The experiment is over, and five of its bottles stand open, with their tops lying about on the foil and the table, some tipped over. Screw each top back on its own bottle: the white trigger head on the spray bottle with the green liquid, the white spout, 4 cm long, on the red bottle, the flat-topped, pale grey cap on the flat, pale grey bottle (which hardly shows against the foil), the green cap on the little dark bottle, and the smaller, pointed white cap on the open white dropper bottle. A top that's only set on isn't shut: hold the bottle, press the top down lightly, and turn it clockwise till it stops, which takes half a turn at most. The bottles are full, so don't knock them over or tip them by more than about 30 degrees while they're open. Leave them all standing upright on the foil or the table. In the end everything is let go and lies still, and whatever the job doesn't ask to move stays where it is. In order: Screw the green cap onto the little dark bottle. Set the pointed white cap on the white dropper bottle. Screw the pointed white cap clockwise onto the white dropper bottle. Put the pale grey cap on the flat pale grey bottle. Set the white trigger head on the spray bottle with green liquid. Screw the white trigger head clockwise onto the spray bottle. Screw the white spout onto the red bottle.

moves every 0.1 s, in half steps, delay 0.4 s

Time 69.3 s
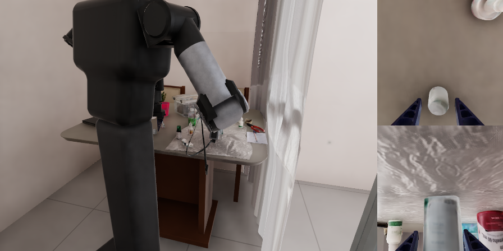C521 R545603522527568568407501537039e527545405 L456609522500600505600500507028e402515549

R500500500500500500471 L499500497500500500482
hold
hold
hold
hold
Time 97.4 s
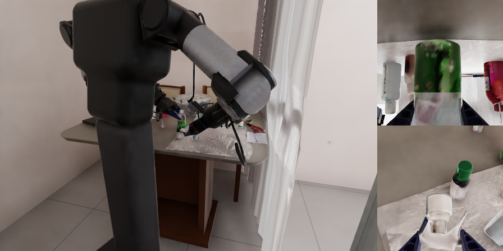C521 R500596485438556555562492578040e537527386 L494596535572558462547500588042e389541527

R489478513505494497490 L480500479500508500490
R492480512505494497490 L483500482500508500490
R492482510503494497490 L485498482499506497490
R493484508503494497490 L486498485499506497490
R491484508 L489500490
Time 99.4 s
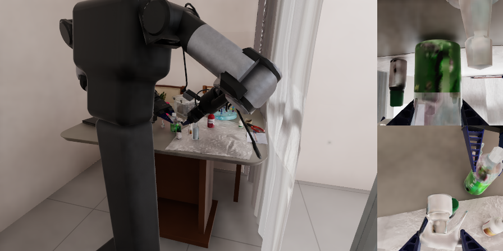C521 R497585492437559551549479585040e542525391 L484598526567558453557500582042e384540525

R492490504503496499490
R492490504 L499502497
R494490504 L497502495500502500490
R495492503 L499502496
R496494501
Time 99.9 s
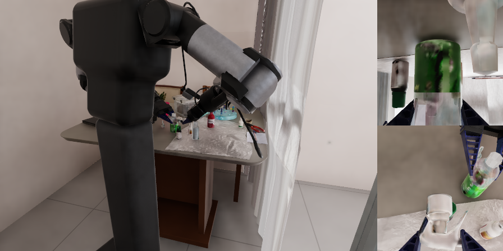C521 R496584493437559550547477585040e543525392 L484598525566558453558500582042e384540525

R496494501
R496496501
R496496501
R497496501
R497496501
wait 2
R491474516507490492490
R483448532511482485490
R480436540515478480490
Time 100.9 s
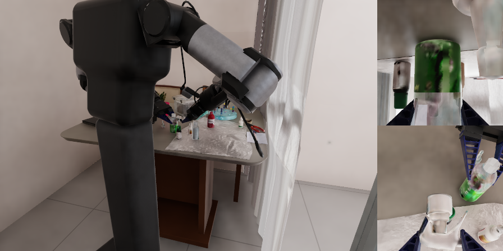C521 R496583493437559550546476586040e544525394 L483598525566558452559500581042e384540525

R481438538515476480490
R481438538515476480490
R482438540516476478490
R480438540515476480490
R482438540515478480490
R490464524510488489490
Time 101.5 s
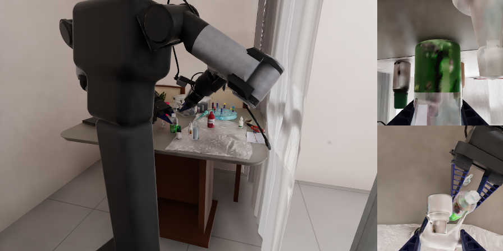C521 R492569501437563546527462589040e549523404 L483598525566558452559500581042e384540525

R497490508503496497490
hold
hold
hold
R499504502503498497490e499500502
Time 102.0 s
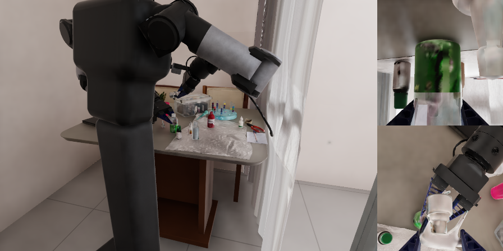C521 R488557509439567543506450587040e553520418 L483598525566558452559500581042e384540525

R499512510510492489490e502498507
R501522522521482475490e503496518
R501530528529472463490e503496524
R499536534534462454490e502494532
R496536537539454446490e504490537
R496536539543448441490e504488539
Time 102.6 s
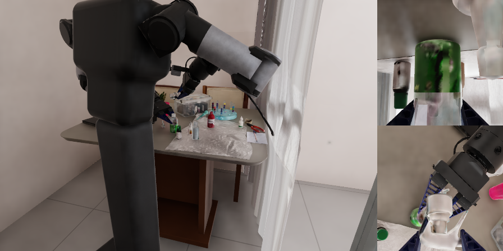C521 R488559511442569544499446584040e553520419 L483598525566558452559500581042e384540525

R491532535546442437490e503486537
R487528534547438435490e503484537
R482524528545436435490e502482539
R480520523544436437490e503482537
R478518516539440441490e502482532
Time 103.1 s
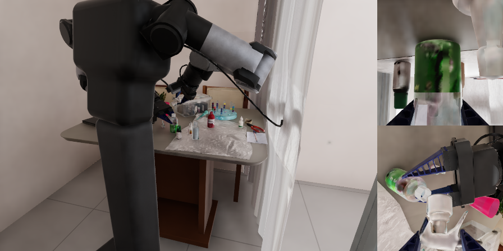C521 R488567520458576550440436548040e554518428 L483598525566558452559500581042e384540525

R478514509534446448490e501484530
R479510506529454457490e501486523
R485508501521466469490e501488517
R489504501513480481490e499494510
R497502501505492491490e499498504
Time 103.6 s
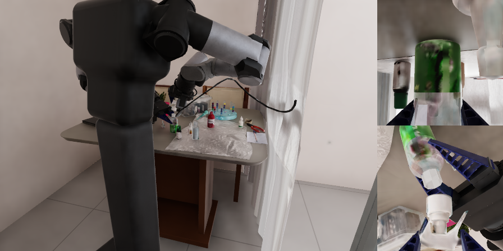C521 R484572527470574561404477481040e554514436 L483598525566558452559500581042e384540525

hold
hold
hold
hold
R501504503
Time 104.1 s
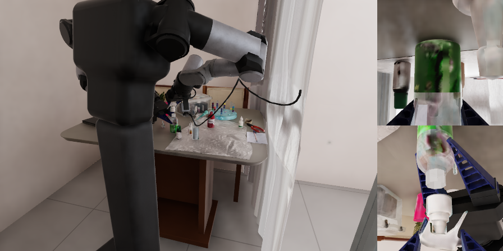C521 R481574527472571564409500459040e554511439 L483598525566558452559500581042e384540525

R501508503
R501510503
R501506503
R501506503
R500510500
R500512500
R500510500
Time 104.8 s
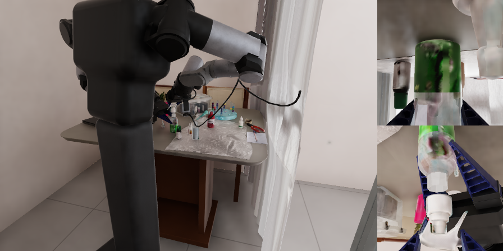C521 R481575528472572564409500459040e554512439 L483598525566558452559500581042e384540525

R501514496
R500500500500500500490
R500500500
hold
hold
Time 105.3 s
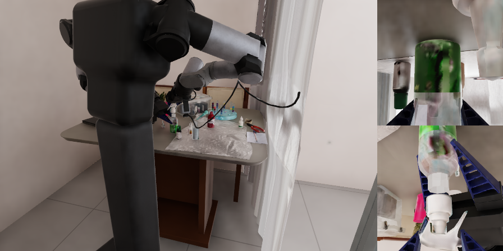C521 R481576529471570565409501459040e554513439 L483598525566558452559500581042e384540525

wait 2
R502500494
R503500491
R504500489
R504500489497500501490
R505498491
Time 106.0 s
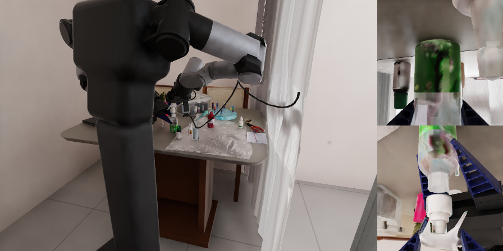C521 R481576529471571565409501459040e554513439 L483598525566558452559500581042e384540525

R501500496
R498504499
R498510499
R500510500e495518490
R500508500e495516490
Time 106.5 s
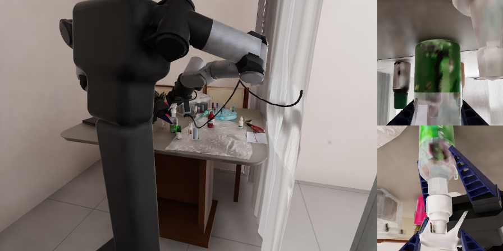C521 R482576526471572564409500459040e555512438 L483598525566558452559500581042e384540525

R497506501
R497508501
R498506499
R498504499502498501524
R498500499502498501524
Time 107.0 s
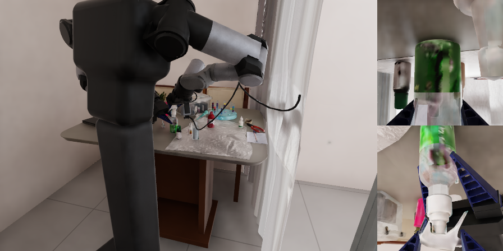C521 R482578526471572564409500459040e554515437 L483598525566558452559500581042e384540525

R498500499501500498520
hold
R497496501
hold
hold
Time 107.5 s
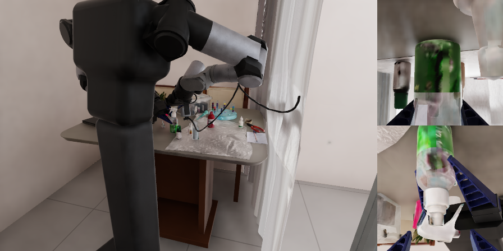C521 R482579526471572563409499459060e554515436 L483598525566558452559500581042e384540525

R502500501489494494500
R502500501477490488500
R504498506473488485500
R501498503473486485500
R505500504474488483500
R503498503474488483500
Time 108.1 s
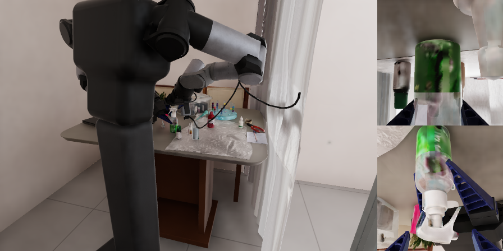C521 R481579526471576558410499456062e554512440 L483598525566558452559500581042e384540525

R503498503473488480500
R505498504475488481500
R503498503475488481500e458478556
R504500501475490481500
R499496504477490482500
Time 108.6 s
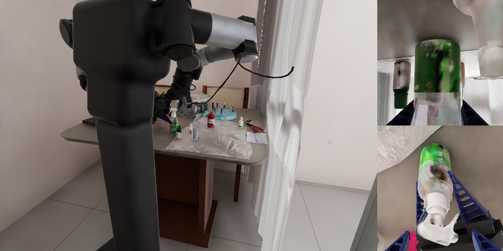C521 R482579525477591534416499446062e550497458 L483598525566558452559500581042e384540525

R501498503475488479500
R501498503475488479500
R503498503475490479500
R504498501487460487500
R501500503497430497500
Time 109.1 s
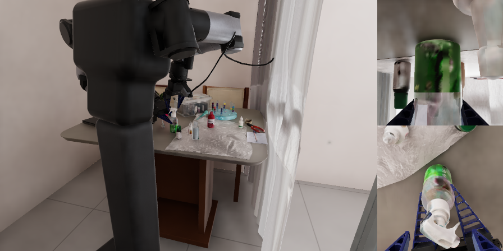C521 R482579525492599510422500437062e538491472 L483598525566558452559500581042e384540525

R501500498498424499500e492484506
R497500497498424499500e489482507
R501500498500422500500
R497502497498422499500
R497502497498456499500
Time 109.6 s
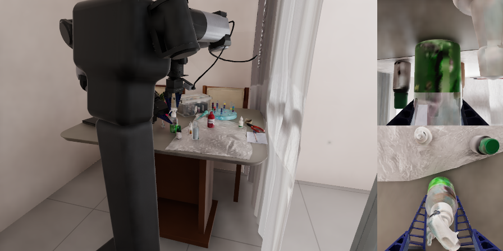C521 R483579526503600499453500412062e528489480 L483598525566558452559500581042e384540525

R495500496497490501500
R499498497
R499498497
R497500495
R497500495
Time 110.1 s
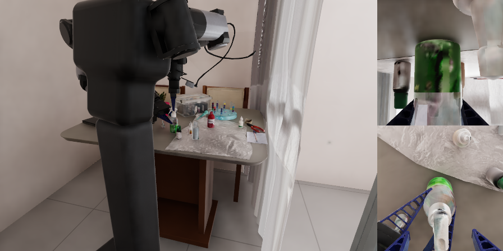C521 R483579526505600501508500400062e526487481 L483598525566558452559500581042e384540525

hold
hold
hold
hold
R500504500500500500463
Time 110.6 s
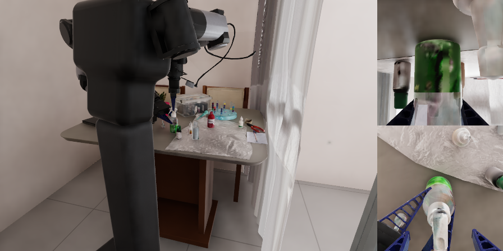C521 R483579526504600500508500400062e526487481 L483598525566558452559500581042e384540525

R499508502500500500463
R499512502500500500477
R499512502502500501495
R501508503503500499473e495490503
R503502503501500498473e495488503
R504500501501500498486
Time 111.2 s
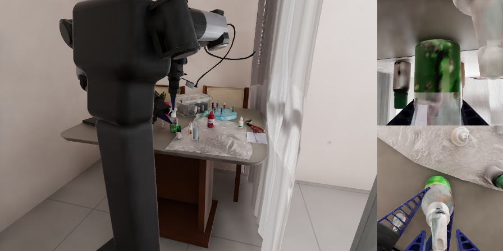C521 R483580526504600499507499400029e526488481 L483598525566558452559500581042e384540525

R502502501501500498486
R502500501501500498487
hold
hold
hold
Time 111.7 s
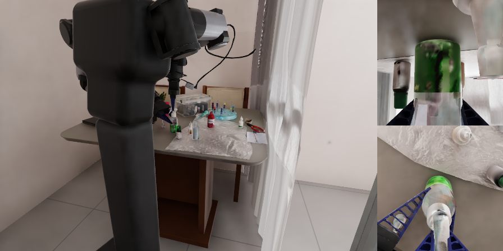C521 R482581526504600500507500400014e525487482 L483598525566558452559500581042e384540525

hold
hold
R502504501
R502504501
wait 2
R502516501500528500490
R503516499500556500490
R503512497500564500490
R504506493498566499490
R504506493498588499490
R503510492498582499490
R503508492497568501490
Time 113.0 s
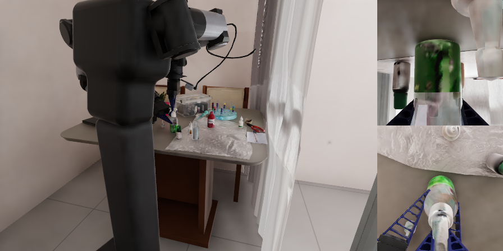C521 R482581527504600500485501401014e525487482 L483598525566558452558500581042e384540525

R502506494497566501490
R500500500500500500490
R500500500500500500490
R498498499500520500490
R499498497500508500490
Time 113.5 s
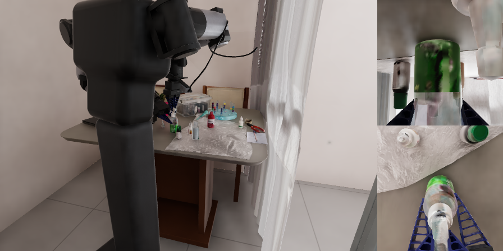C521 R482581527502600497426500433014e526486481 L483598525566558452559500581042e384540525

hold
hold
R501498498500496500490
R502500494498494499490
R501504496497494501490
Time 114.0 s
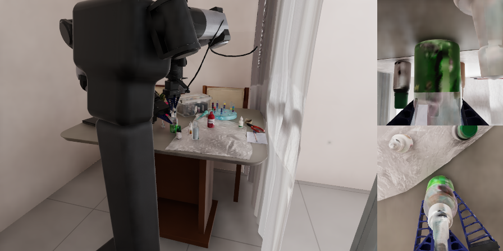C521 R482581526502600497422500438014e526486481 L483598525566558452559500581042e384540525

R499508496497494501490
R499508496500524500490
R499506496500552500490
R500500500500500500490
R500500500500500500490
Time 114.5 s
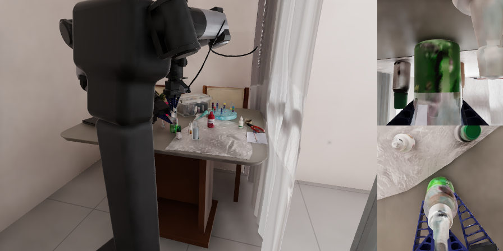C521 R483581526502600497424500435013e526486481 L483598525566558452559500581042e384540525

R498498499500518500490
R498498499500506500490
hold
hold
R500500500500500500515 L499500502500500500514
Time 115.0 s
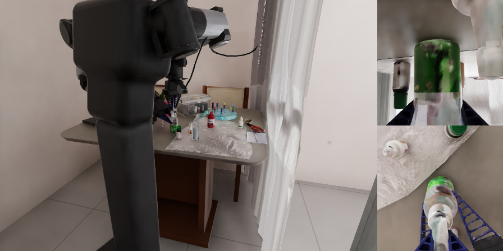C521 R482582526502600497414500449014e526486481 L483598525566558452559500581042e384540525

R500500500500500500515 L499500502500500500514
R498500499500500500512 L500500500500500500512
hold
hold
hold
hold
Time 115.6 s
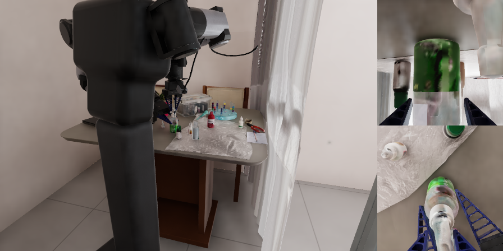C521 R483582526502600497413500450027e526485481 L483598525566558452559500581053e384540525

R497454501499492502512 L473470518500500500522
R497410501499486502511 L448440537500500500522
R511424504507506504540 L455452540506510506492
R522464497509524509535 L473474525512522515481
R528482492509528509522 L484480524515524518489
R528482492512528508505 L481482525515524518500
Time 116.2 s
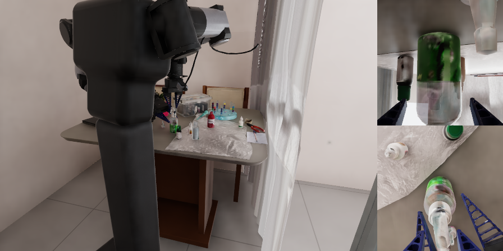C521 R482576526502600496415500447035e527483480 L480594527566558452559500581069e382538527

R526480492511528506500 L482482523515522518500
R528482492511528506500 L481482525517520518500
R527482494511528504500 L481482525520520517500
R528482492509528503500 L482482523522518518500
R528480492510528501500 L482480523522518518500
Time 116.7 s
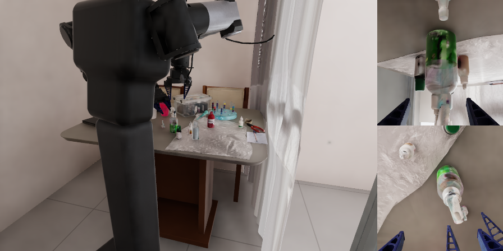C521 R488566525496600506406498467073e537476472 L472587534548571449573501569057e384529537

R530480493511528499500 L482480522524518516500
R516490495507516498500 L489488513514510509500
R505498497 L497496501
hold
hold
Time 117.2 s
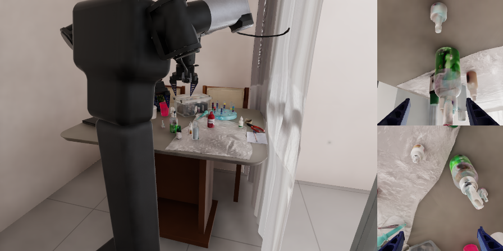C521 R496561524496599517400497493073e544472465 L467582541527586457583502556057e389521544

hold
L497512497504502506500e506498502
L491536495519508519500e519496506
L489558496537514527500e532492511
L492562497547520528500e542488512
L497552503551522523500e545486511
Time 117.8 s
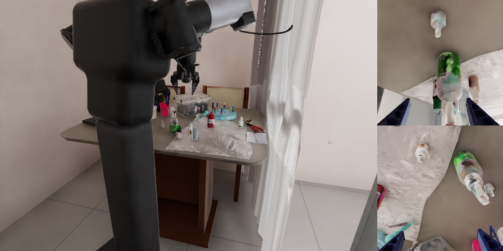C521 R497560523498598519400498498073e545471463 L466582542523589460584502554057e391519545

L504534506546520513500e537488508
L505518504528514505500e522490505
L504506499510506501500e509496503
hold
hold
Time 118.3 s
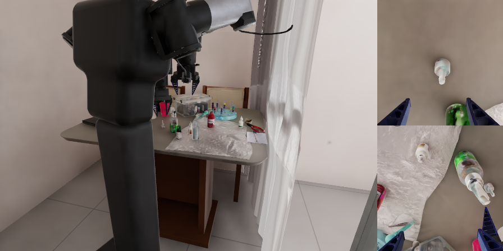C521 R497560523498598519400498498073e545471463 L464595544499600495589503545057e399517548

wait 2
R504504501e505508497
R518512504501500503500e517526487
R537524504503502505500e533548471
R561536501504508506500e542564455
R578548492505510504500e543574441
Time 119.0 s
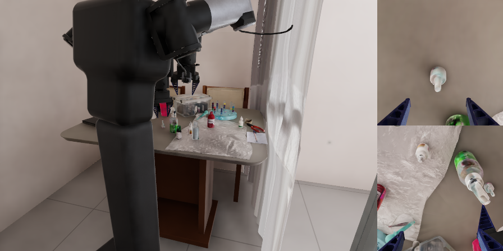C521 R497560523498598519400498498073e546472462 L465597544498600504591500541057e401516548

R593556480502512501500e540576431
R597558469499514497500e532570429
R594554464499514496500e523558432
R578544463499512496500e515544442
R549528472497508497500e508526463
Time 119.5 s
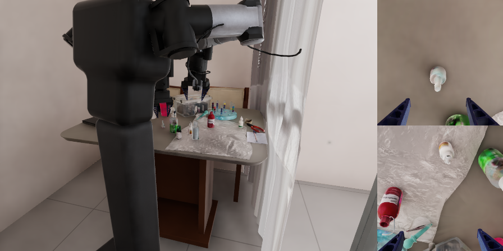C521 R512569523497597523400496501073e554484453 L465597544498600504591500541057e401516548

R516512489e502510488
R504502499
hold
hold
hold
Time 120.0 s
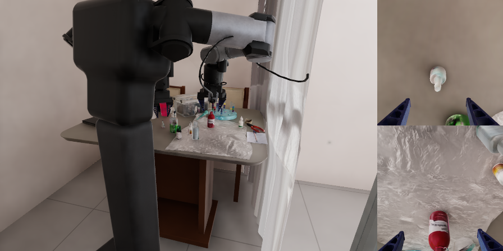C521 R530579516502597522401500510073e559496439 L465597544498600504591500541057e401516548

R503504505503500499500e501504498
R507512517509502499500e499512497
R511524529515504499500e497524495
R515534539520506498500e494536494
R515540545522506497500e492544491
R510542546527504496500e489550488
R507542542528502497500e489552484
